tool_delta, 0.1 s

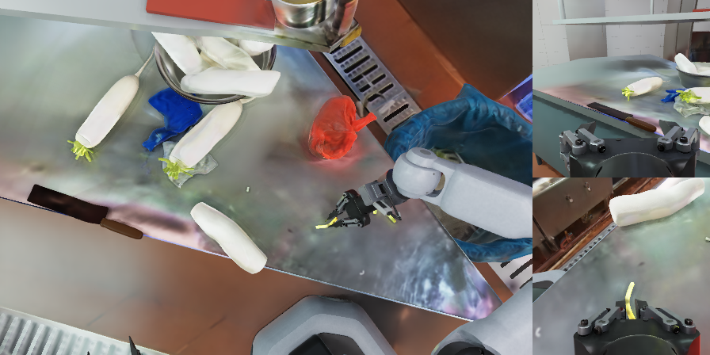R 158 1211 145, -53 81 -25, -41 1 91, 14. L -331 1073 -131, -33 27 91, 94 -1 34, 90. Camera 1260, 0 98 21, 100 0 0

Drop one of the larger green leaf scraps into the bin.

R458498457493500508486
